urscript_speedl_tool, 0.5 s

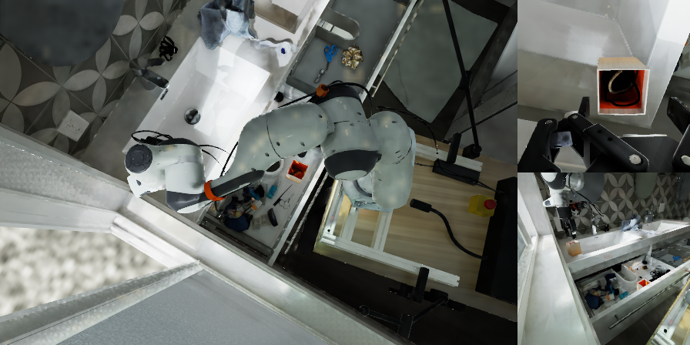R -267 1086 188, 3 100 0, 96 -3 -28, 88. Camera 1194, 0 98 21, 100 0 0

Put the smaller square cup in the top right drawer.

speedl(in_tool([-0.001, -0.001, 0.031, 0.00, 0.00, 0.00]), a=5)
rq_move(1)
